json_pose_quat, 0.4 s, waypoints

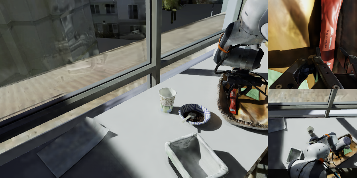R 381 -371 34, 0 0 -100, 98 21 0, 37. Camera 333 551 649, 51 -65 -56, -81 -58 -6
{"arm": {"position": [0.381, -0.371, 0.034], "rotation": [0.000, 0.627, 0.779, -0.002], "gripper": 0.037}}

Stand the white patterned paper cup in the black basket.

{"arm": {"position": [0.387, -0.351, 0.160], "rotation": [-0.031, 0.572, 0.820, -0.013], "gripper": 0.087}}
